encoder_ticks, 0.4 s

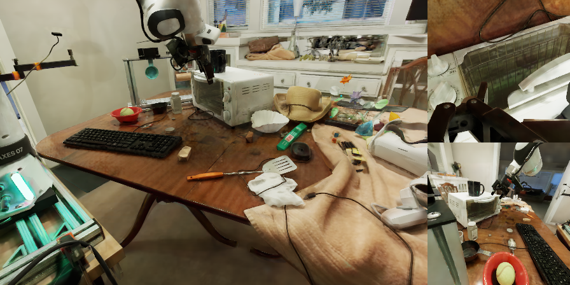R joints -8 16 8 -122 35 164 -5, 679 -3 207, 46 19 -87, 38 84 39, 89. Camera 2 -665 378, 65 61 -45, 67 -74 -4
1953,2231,2143,663,2452,3911,1996,89

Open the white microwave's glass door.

1941,2261,2157,684,2474,3943,1970,88
